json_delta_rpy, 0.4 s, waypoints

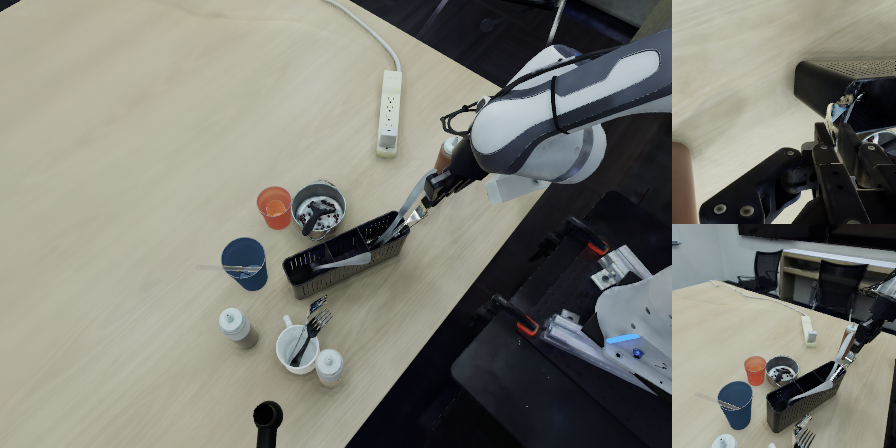R 414 137 163, 19 36 -91, 22 89 40, 13. Camera 237 549 894, 33 -30 -90, -69 -73 -1

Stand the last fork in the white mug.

{"arm": {"position": {"x": 2.6, "y": -0.3, "z": 0.2}, "rotation": {"roll": 0.0, "pitch": 0.1, "yaw": 0.1}, "grip": 0.00}}
